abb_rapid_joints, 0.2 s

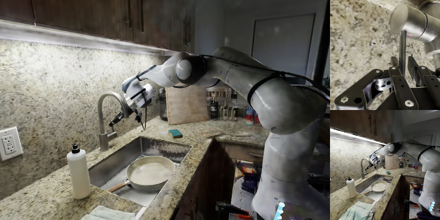R joints -26 60 11 -64 55 145 -92, 860 -216 135, 67 36 -65, -49 87 -2, 20. Camera 125 546 476, 42 -87 -25, -90 -43 -2
MoveAbsJ [-26.4,59.7,11.1,-63.5,54.7,144.7,-91.9], vmax, fine, tool0;
g_MoveTo 20.1;

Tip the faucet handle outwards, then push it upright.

MoveAbsJ [-25.4,56.8,10.1,-67.6,54.2,146.6,-92.9], vmax, fine, tool0;
g_MoveTo 36.0;
